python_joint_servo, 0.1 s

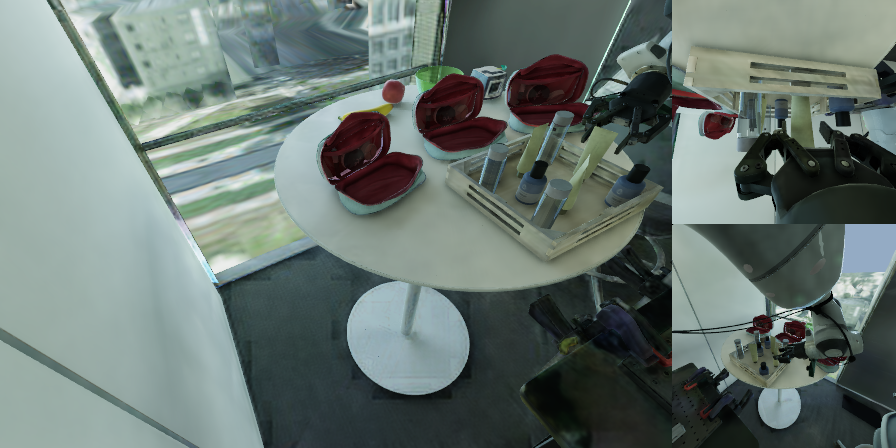R joints -66 51 33 -94 14 91 -138, 463 -181 102, -17 86 -48, -98 -19 1, 62. Camera 146 562 500, 67 -26 -70, -43 -90 -8
arm.servo_j([-1.160, 0.884, 0.571, -1.634, 0.247, 1.583, -2.413])
arm.gripper.move(0.062)

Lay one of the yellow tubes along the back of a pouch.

arm.servo_j([-1.165, 0.856, 0.577, -1.692, 0.251, 1.640, -2.425])
arm.gripper.move(0.061)
